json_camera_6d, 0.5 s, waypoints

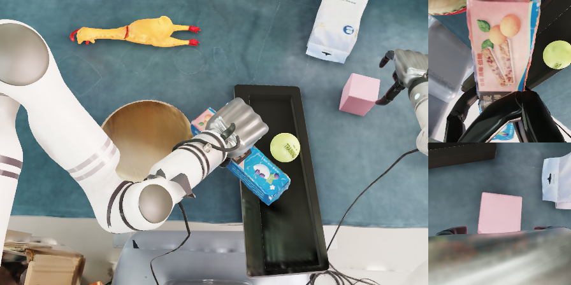R 388 -135 922, -47 19 86, 21 -92 32, 89, tips -21 73 136, -30 150 143, -31 76 88, -43 82 70, -59 83 58. L 42 17 749, 18 60 78, 71 -63 32, 46, tips 26 90 122, 48 128 140, 41 79 87, 54 83 72, 65 79 56. Camera 863, 0 -45 -89
{"right": {"position": [0.388, -0.135, 0.922], "rotation": [-0.858, -0.331, -0.394, 0.212, -0.925, 0.316], "gripper": 0.089, "thumb": [-0.021, 0.073, 0.136], "index": [-0.030, 0.150, 0.143], "middle": [-0.031, 0.076, 0.088], "ring": [-0.043, 0.082, 0.070], "little": [-0.059, 0.083, 0.058]}, "left": {"position": [0.042, 0.017, 0.749], "rotation": [-0.684, -0.494, 0.538, 0.706, -0.633, 0.317], "gripper": 0.046, "thumb": [0.026, 0.090, 0.122], "index": [0.048, 0.128, 0.140], "middle": [0.041, 0.079, 0.087], "ring": [0.054, 0.083, 0.072], "little": [0.065, 0.079, 0.056]}}

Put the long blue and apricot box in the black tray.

{"right": {"position": [0.388, -0.136, 0.922], "rotation": [-0.858, -0.331, -0.394, 0.212, -0.925, 0.316], "gripper": 0.093, "thumb": [-0.021, 0.073, 0.136], "index": [-0.030, 0.149, 0.143], "middle": [-0.031, 0.076, 0.088], "ring": [-0.043, 0.082, 0.070], "little": [-0.059, 0.083, 0.058]}, "left": {"position": [0.126, 0.110, 0.797], "rotation": [-0.203, -0.727, 0.656, 0.978, -0.181, 0.102], "gripper": 0.031, "thumb": [0.026, 0.089, 0.122], "index": [0.048, 0.128, 0.140], "middle": [0.041, 0.079, 0.087], "ring": [0.054, 0.083, 0.072], "little": [0.065, 0.079, 0.056]}}
